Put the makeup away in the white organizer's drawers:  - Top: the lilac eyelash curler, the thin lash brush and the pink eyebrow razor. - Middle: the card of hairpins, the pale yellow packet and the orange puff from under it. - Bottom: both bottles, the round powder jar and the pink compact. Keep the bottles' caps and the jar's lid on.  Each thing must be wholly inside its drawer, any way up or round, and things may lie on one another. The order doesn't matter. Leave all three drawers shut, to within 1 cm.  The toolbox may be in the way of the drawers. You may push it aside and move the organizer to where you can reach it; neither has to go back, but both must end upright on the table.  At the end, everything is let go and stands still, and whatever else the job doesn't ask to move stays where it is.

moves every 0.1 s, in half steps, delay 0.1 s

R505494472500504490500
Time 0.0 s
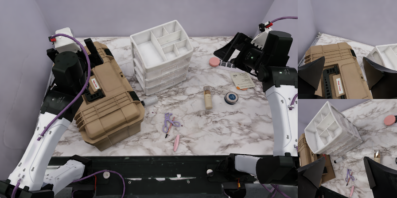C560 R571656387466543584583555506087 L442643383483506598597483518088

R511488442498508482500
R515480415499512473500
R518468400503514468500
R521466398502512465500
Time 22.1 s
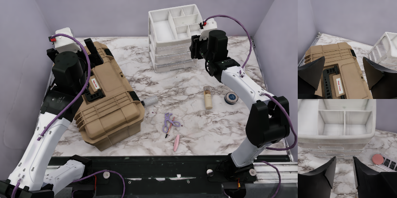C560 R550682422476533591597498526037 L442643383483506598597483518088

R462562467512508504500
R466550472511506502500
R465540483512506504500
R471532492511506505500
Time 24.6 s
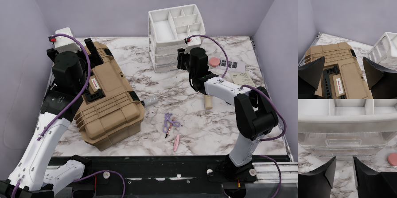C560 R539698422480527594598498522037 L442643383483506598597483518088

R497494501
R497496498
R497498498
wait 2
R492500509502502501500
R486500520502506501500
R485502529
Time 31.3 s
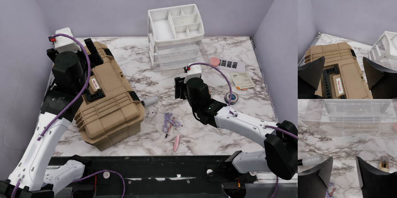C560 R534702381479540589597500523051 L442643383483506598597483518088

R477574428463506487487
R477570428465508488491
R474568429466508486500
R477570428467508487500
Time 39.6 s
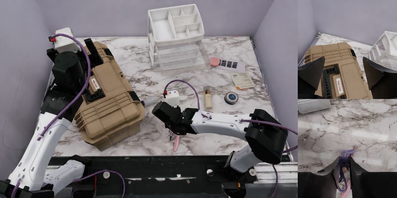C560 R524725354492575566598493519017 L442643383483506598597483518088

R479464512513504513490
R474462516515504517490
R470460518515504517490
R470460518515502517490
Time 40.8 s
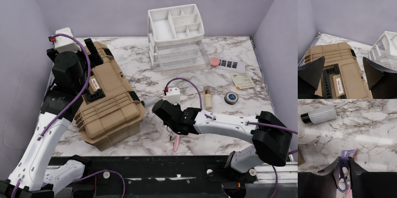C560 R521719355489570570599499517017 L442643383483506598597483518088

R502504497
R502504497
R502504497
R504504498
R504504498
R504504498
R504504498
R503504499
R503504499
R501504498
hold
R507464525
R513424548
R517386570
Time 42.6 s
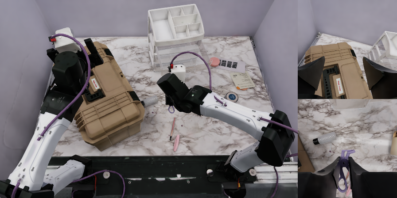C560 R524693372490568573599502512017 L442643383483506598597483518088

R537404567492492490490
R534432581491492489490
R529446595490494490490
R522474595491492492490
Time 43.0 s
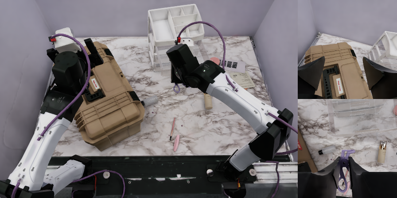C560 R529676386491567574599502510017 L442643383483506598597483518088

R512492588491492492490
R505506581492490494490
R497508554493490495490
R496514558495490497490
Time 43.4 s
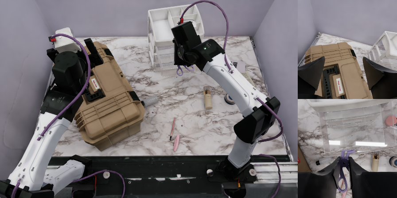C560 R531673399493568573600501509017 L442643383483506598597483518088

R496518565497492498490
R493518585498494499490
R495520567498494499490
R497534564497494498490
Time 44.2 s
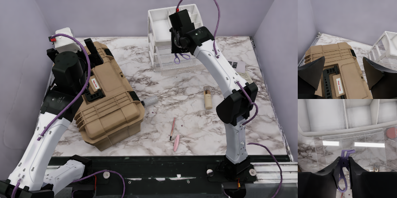C560 R530682418495571570600498508017 L442643383483506598597483518088

R496542517503494502490
R497546515503494502490
R498518518510494507490
R498514518510494507490
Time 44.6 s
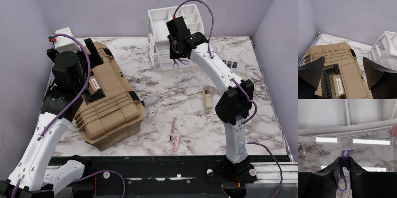C560 R530692419496574568600497509017 L442643383483506598597483518088

R500506514510494507490
R498500513511494505490
R499502512509494504490
R499498512509494504490
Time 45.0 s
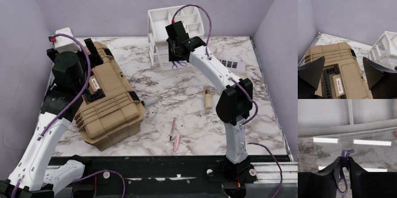C560 R529697419496573568600497510017 L442643383483506598597483518088

R501490513510496507490
R502490511510496507490
R503494509508496506490
R503492507508496506490
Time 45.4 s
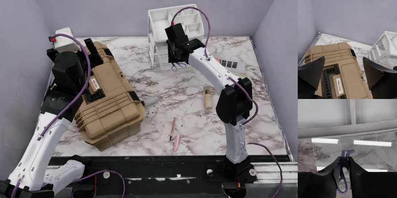C560 R529699420495573569599498510017 L442643383483506598597483518088

R504492505507496505490
R504494505505496503490
R505494503505496503520
R505494503503496502520
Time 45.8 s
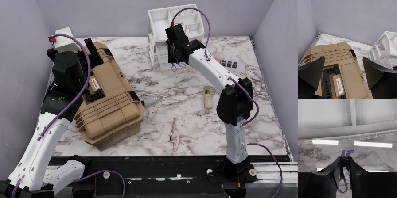C560 R528699420495571570600498510017 L442643383483506598597483518088

R506494502503496502518
R503492502503496502500
R505490503503496502500
R505492503503496502500
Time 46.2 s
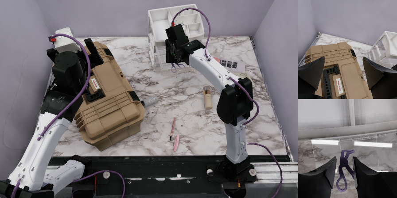C560 R529699420495572570600498509036 L442643383483506598597483518088

R503492502503496502500
R502492501503496502500
R502492501
R500492500
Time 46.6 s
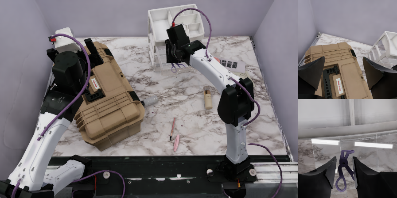C560 R529699420493571570599499511036 L442643383483506598597483518088

R499492502
R497492501
R499494502
hold
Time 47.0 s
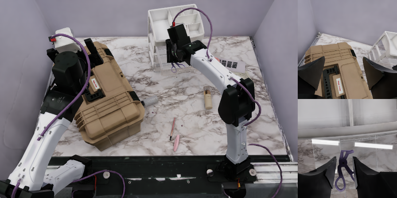C560 R529698420492571570599499512036 L442643383483506598597483518088

hold
R500490500
R500480500
R501452496
R502424494
R503400492
R506404487
R502438458499510497500
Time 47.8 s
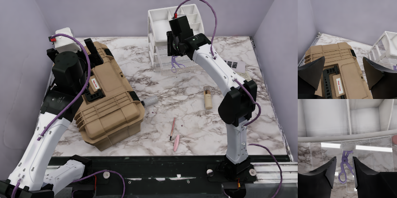C560 R529684421490566574599501512036 L442643383483506598597483518088

R497476434501520496500
R492514427496524495500
R485508417501524498500
R489496417508524503500
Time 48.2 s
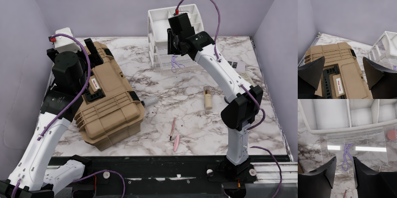C560 R527676412494564576600501507036 L442643383483506598597483518088

R495498412509526504500
R494496435509524504500
R492500441511522505500
R493516439509522504500
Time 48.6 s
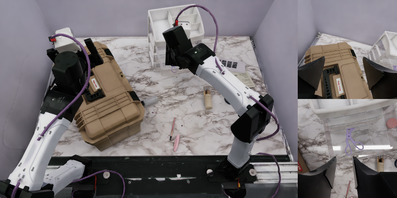C560 R526675400498562578600502501036 L442643383483506598597483518088

R497534423506522502500
R495524436506520502500
R496520439508520503495
R500528440508522503495
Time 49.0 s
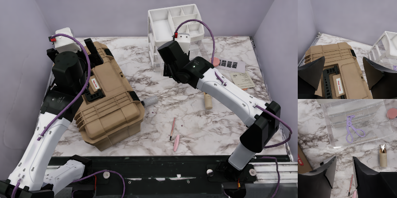C560 R525677388501560580600503496035 L442643383483506598597483518088

R503544425504522501500
R501538438504518501500
R506540441506518499500
R512546440504520498500
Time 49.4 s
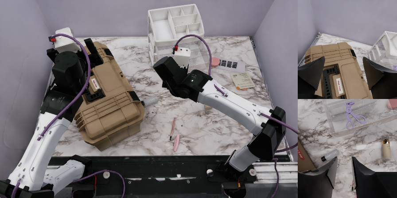C560 R524681378504559581600505492031 L442643383483506598597483518088

R513558429505520496500
R511548442503518495500
R517556444503518495500
R521560444505520493500
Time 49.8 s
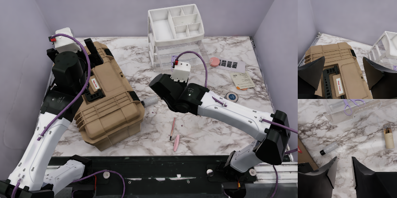C560 R523687368506558581599507488031 L442643383483506598597483518088

R524572434503520492500
R520558446504518491500
R523560453504518491500
R526568455507520490500
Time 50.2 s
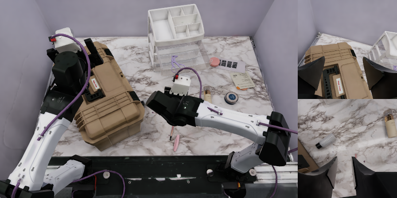C560 R524695359508558581598508484031 L442643383483506598597483518088

R527584446506520487500
R525572457506516485500
R522578469507518483500
R522586479508520481500
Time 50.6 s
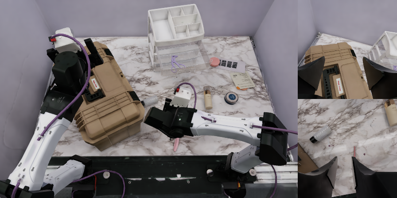C560 R524704351512558580597510479031 L442643383483506598597483518088

R523596477509522477500
R524584480509518477500
R524570490510516478500
R524556500513516477500
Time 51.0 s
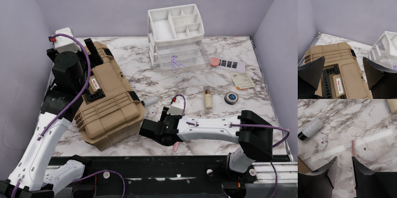C560 R523716348520558579595507471031 L442643383483506598597483518088

R524552504513514475500
R521548505511512474500
R519534504511508476500
R514516505512506479500
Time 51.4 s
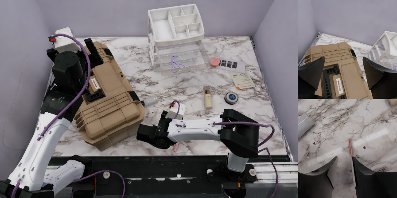C560 R525725348528556578593503464031 L442643383483506598597483518088

R512510504512502482500
R512512504510500482500
R513514502510498482500
R513520502510498482500
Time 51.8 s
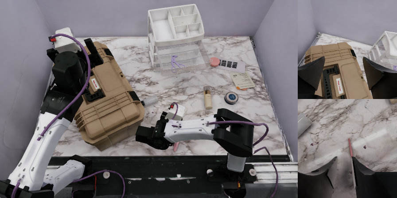C560 R524726349530555578592504462031 L442643383483506598597483518088

R516524501508498481500
R519522501508498481500
R520518499506498480500
R523514499508498478500
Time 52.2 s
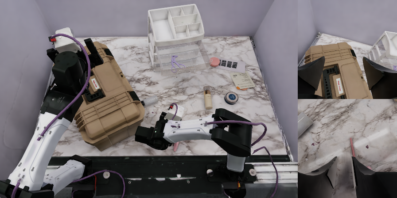C560 R523728349529555579592506462031 L442643383483506598597483518088

R523512499508498478500
R523512499508498478500
R523512499508498478500
R523510499505498479500
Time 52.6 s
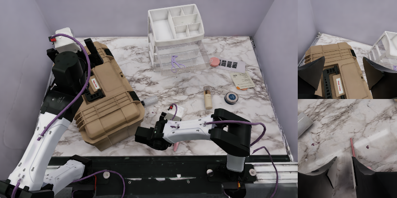C560 R524728349530553579593505462031 L442643383483506598597483518088

R521504498503500485500
R516498499501500491500
R508496498
R504500498
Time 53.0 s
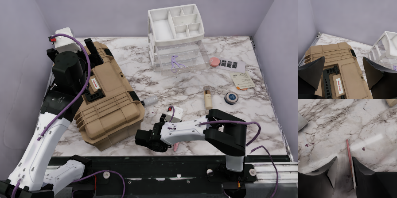C560 R526729349533549580593498463031 L442643383483506598597483518088

hold
hold
hold
R502504487499484502500
R507506476499472502500
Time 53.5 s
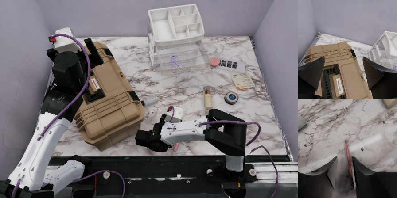C560 R527729349533549581593497463031 L442643383483506598597483518088

R503502475499470504500
R480494491502478511500
R468498505503488514500
R473504508502492508500
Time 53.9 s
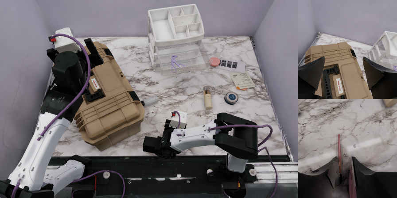C560 R529732345524550583597496474031 L442643383483506598597483518088

R482510505501494506500
R484512506501496506500
R487516505
R488514504
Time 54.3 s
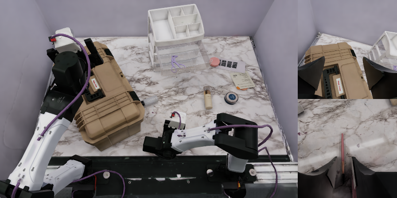C560 R529733345523550584597497475031 L442643383483506598597483518088

R488514504
R488514504
R491514503
R492512502
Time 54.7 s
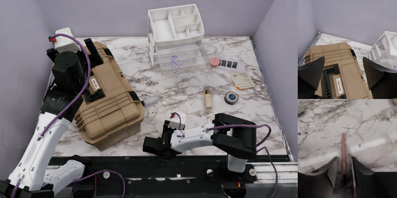C560 R528734345522548585597499475031 L442643383483506598597483518088

R493514500
R494512498
R494514498
R494514498
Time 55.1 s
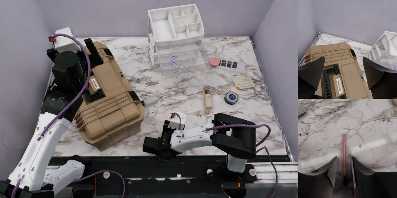C560 R528734346522548585597499476031 L442643383483506598597483518088

R494512498
R495512497493498500500
R496512495493500500500
R496512495493500500500
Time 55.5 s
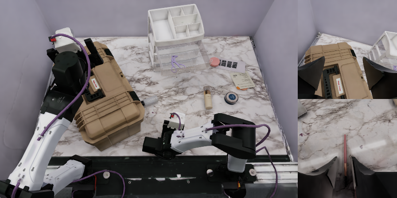C560 R528734346521547586597499477031 L442643383483506598597483518088

R496510495494500501500
R496506495494500501500
R496506495493500503469
R496506495493500503469
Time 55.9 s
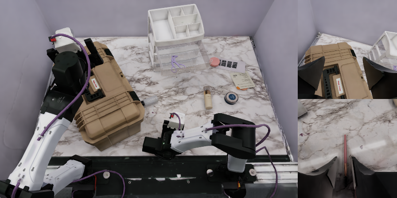C560 R528734346521547586597499477025 L442643383483506598597483518088

R499506494493500500481
R502506494493502500500
R502506494493502500500
R502506494493502500500
